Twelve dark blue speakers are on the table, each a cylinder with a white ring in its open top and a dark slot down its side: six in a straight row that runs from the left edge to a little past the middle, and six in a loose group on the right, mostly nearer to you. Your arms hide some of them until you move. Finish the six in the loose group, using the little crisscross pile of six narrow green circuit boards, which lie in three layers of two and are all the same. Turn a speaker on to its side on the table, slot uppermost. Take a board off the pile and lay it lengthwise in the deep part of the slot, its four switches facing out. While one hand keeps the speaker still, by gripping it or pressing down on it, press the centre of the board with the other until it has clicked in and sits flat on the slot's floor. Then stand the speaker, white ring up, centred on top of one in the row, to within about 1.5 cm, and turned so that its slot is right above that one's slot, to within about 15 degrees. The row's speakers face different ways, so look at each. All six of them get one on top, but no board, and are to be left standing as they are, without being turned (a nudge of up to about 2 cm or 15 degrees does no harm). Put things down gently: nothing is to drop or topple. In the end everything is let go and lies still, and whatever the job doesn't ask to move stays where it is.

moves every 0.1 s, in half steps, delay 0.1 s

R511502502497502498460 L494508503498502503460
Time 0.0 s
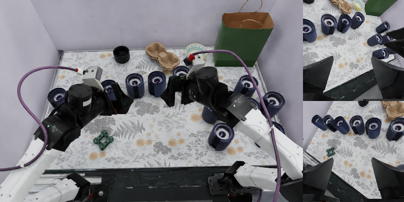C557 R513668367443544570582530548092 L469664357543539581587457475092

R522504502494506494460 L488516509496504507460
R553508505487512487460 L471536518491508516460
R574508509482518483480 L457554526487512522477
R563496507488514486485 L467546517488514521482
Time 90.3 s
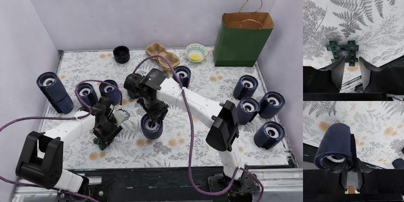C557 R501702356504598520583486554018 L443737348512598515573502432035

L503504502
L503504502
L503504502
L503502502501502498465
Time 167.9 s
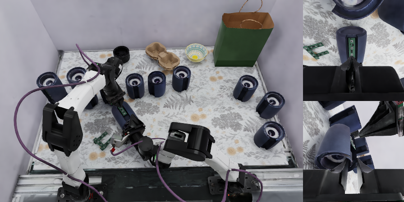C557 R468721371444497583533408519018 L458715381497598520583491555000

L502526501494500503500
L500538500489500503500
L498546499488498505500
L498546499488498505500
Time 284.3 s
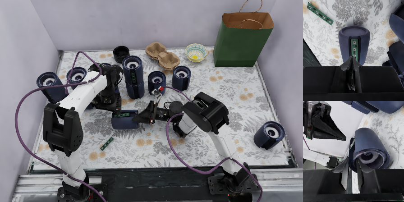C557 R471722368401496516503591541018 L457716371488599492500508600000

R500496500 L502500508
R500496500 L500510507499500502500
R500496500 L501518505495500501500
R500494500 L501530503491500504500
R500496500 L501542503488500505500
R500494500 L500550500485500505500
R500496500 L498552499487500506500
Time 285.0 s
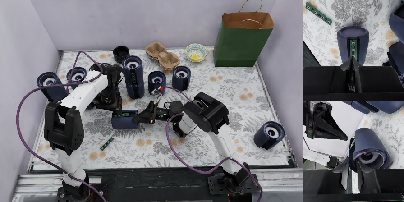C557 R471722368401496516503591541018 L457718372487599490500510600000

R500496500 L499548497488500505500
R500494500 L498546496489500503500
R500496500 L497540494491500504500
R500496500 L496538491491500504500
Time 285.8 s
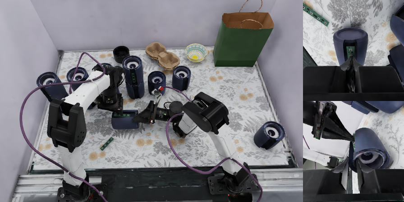C557 R471722369401496517503591540018 L458721373487599489500511599000

R500494500 L496524486491500504500
R500494500 L497508489495500501500
R500494500 L496484491501500498500
R500494500 L495462492506500497500
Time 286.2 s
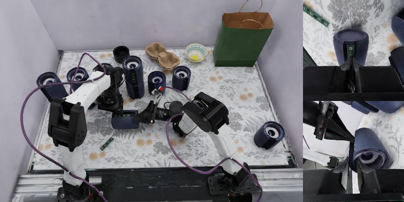C557 R471722369401496517503591540018 L458722373487598488500512599000

R500494500 L498446492512500495518
R500494500 L498432492517502494518
R500496500 L498428492517500494516
R500496500 L497430494517500494500
R500496500 L498446492512500495500
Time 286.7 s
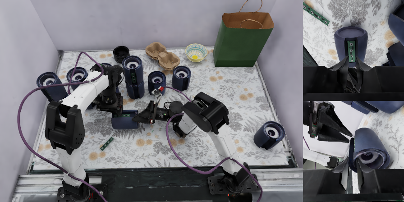C557 R471722369401496517503592540018 L458718373488599493500508600018

R500496500 L498460492508500498500
R500496500 L497466494506500497500
R500496500 L497466494506500497500
R500496500 L497466494506500497500
R500496500 L500466493506500497500
R500494500 L499468495506500497500
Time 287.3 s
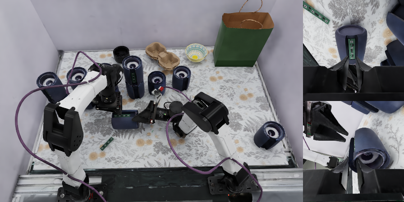C557 R471722369401496517503592540018 L458715372489599495500505600018

R500494500 L499476497
R500496500 L500486500
R500496500 L503496502
R500496500 L502500504
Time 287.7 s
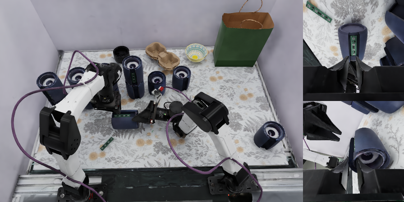C557 R471722369401496517503592540018 L457712371490599497500504600018

R500494500 L503500506
R500496500 L503500506
R500494500 L504500505
R500494500 L502504504
R500494500 L502504501
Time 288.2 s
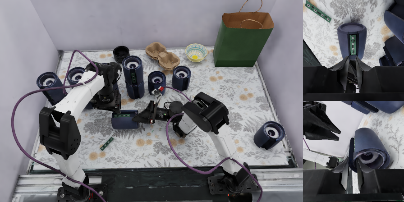C557 R471722369401496517503592540018 L457711372490599497500503600018

R500496500 L502504501
R500494500 L502504501
R500496500 L502504501
R500494500 L500500493501506503516
R500496500 L499494486502512504516
R500494500 L494484471506528506512
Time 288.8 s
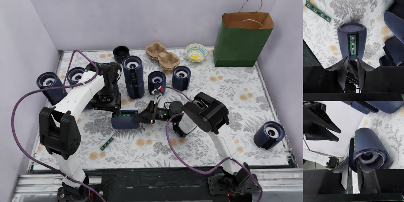C557 R471722369401496517503592540018 L457711372490599497501503600028

R500494500 L486474457508540510500
R500496500 L479466448512550512500
R500496500 L472462449513554513500
R500494500 L467470457511558516500
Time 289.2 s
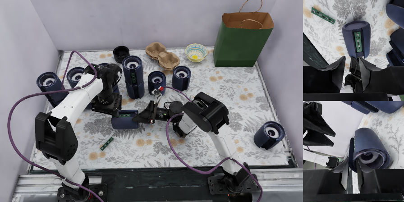C557 R471722369401496517503592540018 L457708367489599502517500598034

R500496500 L464480463510560518500
R500496500 L463490471508562518500
R500496500 L461492475508562518500
R500496500 L461492484509562517500
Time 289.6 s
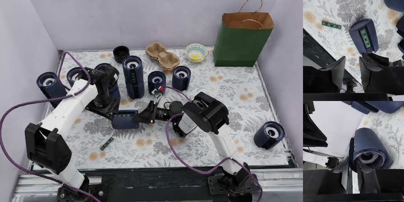C557 R471722369401496516503592540018 L454703361486599510543497590034

R501496498 L459492490510562515500
R499494497 L459494494510562515500
R501496498 L459496499511562513500
R501480498 L457498502511562513500
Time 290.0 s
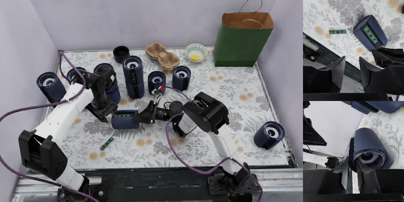C557 R471722369401496516503592540018 L450702358486598517568497573034

R501466498 L459498503512562514500
R501444498 L460496504513562513500
R501424498 L463496504513562513500
R505410496500496496490 L464496502513562510500
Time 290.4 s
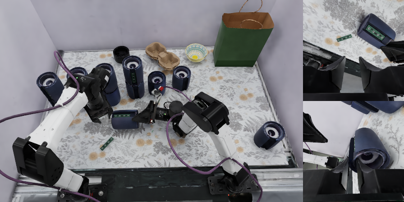C557 R471721369401497516504592540018 L445701357488596523586499551034

R509400493498494492490 L467496501513562510500
R516396489498492487490 L472496500512560507500
R523400488497492485490 L478496498512558507500
R527420486496490479490 L485496503510546506500
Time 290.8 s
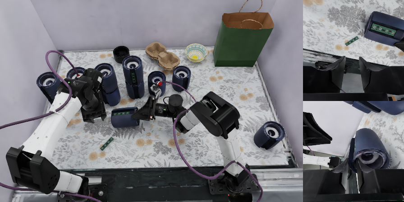C557 R472713369401503515508591540017 L440700355491595530597501526034

R528442484492490474490 L489500503510538503500
R527456481491488472490 L493502508508524502500
R526456480491486472490 L496506507507514500500
R526444480495482474490 L498504508507508500500
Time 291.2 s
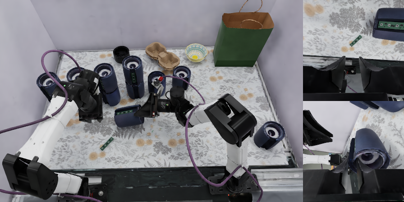C557 R476711368402518512521590538017 L438699354494594533600503508034

R526434480498480476490 L499504509507504500500
R526428476502478478490 L499504509505502499500
R527428470501476479490 L499504509506500497500
R530434462499474478490 L499502509505500499500
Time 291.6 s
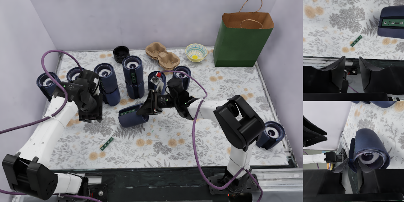C557 R478709369405530509531586541017 L438699355495594533600503506034

R533438457495474476490 L499500506
R535438453495472476490 L501498505
R538436451496472475490
R538434451498470476490
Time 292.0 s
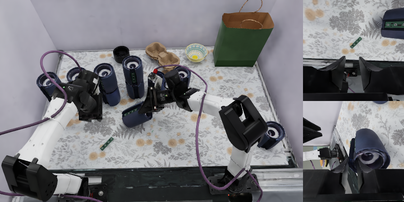C557 R480709370410543504540579546017 L438699356496593536600502506034

R540434452497470473490
R542442453499472469490
R545454452497472466490
R548470450497470459490
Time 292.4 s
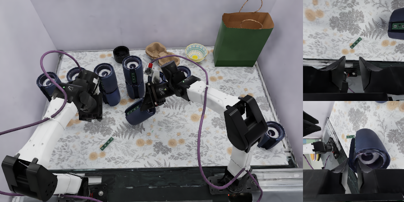C557 R483702371416554501545569557017 L438699356496593536600502506034

R550486446495470453490
R553496445497470447490
R551494437497468447490
R549490436499466446490
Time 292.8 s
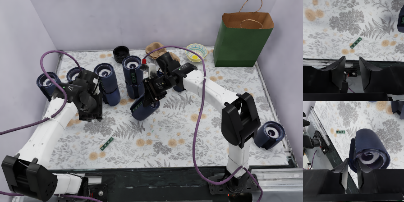C557 R486702374428570500551552569017 L438699356496593536600502506034

R550486439501466447490
R553488441503468448490
R559490444504470446490
R560496445505470445490
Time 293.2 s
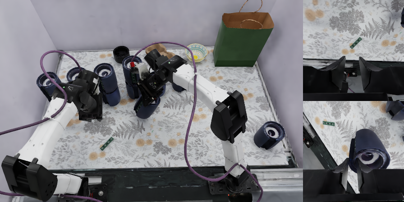C557 R486703376444583501549532581017 L438699356496593536600502506034

R563498449506470443490
R563504451507468444490
R566506455509466445490
R569508455503470451490
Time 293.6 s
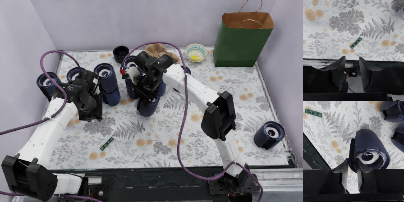C557 R486706377461592506539510591017 L438699356496593536600502506034

R569506455498474457490
R568502456495480462490
R566496455493484465490
R562492453490488469490
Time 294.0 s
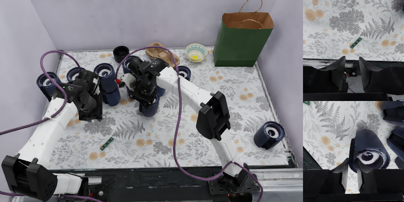C557 R487711378469595507530503595017 L438699356496593536600502506034

R560490449488490472490
R558492448487492474490
R558494448486494473490
R559494447486496473490
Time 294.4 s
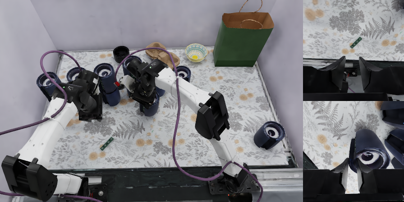C557 R487712378471595508526499597017 L438699356496593536600502506034

R559494447485498475490
R561492448485498475490
R561492448485500475490
R562492446483500474490
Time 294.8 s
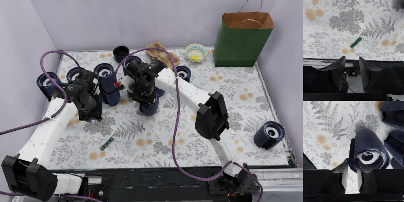C557 R487712378471595509525499597017 L438699356496593536600502506034

R562492446483500474490
R562492446483500474490
R559492447482500475490
R556490449483500478490
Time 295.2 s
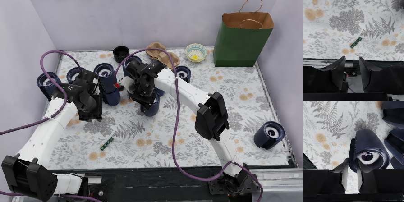C557 R488713377473596508525498597017 L438699356496593536600502506034

R549486457485500482490
R543486463488500486490
R534484469490500489490
R529484475492500490490
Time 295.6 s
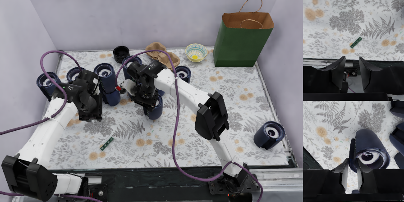C557 R492713374478598505525501597017 L438699356496593536600502506034

R521488480494500494490
R515496486494500494490
R509502493
R504504498
